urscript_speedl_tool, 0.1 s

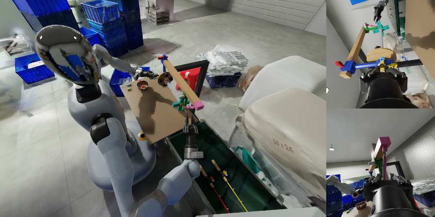R 163 636 481, 2 -37 93, 96 26 8, 28. L -34 694 972, 87 -14 -47, 20 98 8, 14. Camera 1304, 0 76 65, 100 0 0

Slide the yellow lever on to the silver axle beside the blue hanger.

speedl(in_tool([0.000, 0.000, 0.000, 0.00, 0.00, 0.00]), a=5) # right
rq_move(184) # right
speedl(in_tool([0.009, -0.001, 0.012, 0.00, 0.00, 0.00]), a=5) # left
rq_move(255) # left
